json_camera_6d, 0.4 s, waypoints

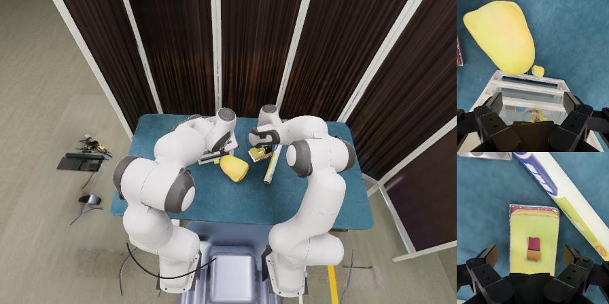R 195 -30 1408, 1 53 85, 45 76 -47, 85. L -43 -17 1244, -11 40 91, -88 38 -27, 80. Camera 1241, 1 -54 -84
{"right": {"position": [0.195, -0.030, 1.408], "rotation": [0.895, -0.385, 0.227, 0.447, 0.759, -0.474], "gripper": 0.085}, "left": {"position": [-0.043, -0.017, 1.244], "rotation": [0.455, 0.835, -0.309, -0.884, 0.380, -0.274], "gripper": 0.080}}

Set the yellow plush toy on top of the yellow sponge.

{"right": {"position": [0.215, -0.044, 1.392], "rotation": [0.776, -0.527, 0.345, 0.630, 0.655, -0.417], "gripper": 0.065}, "left": {"position": [-0.009, 0.003, 1.284], "rotation": [0.638, 0.717, -0.279, -0.752, 0.504, -0.425], "gripper": 0.085}}
